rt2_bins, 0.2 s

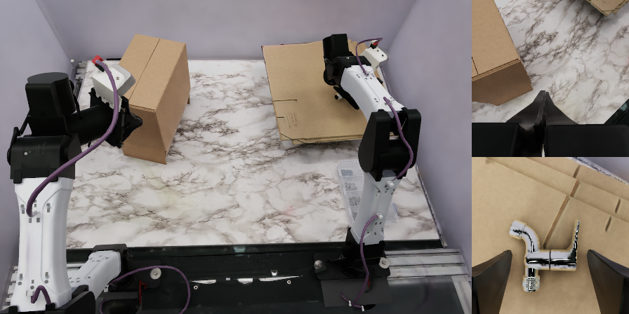R 485 -374 151, 39 -71 -59, -88 -48 0, 88. L 245 218 346, 68 -60 -42, -66 -75 0, 0. Camera -193 53 933, 50 -6 -86, -5 -100 4

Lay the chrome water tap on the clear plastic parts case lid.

0 126 128 123 128 131 129 0 128 128 128 128 128 128 255
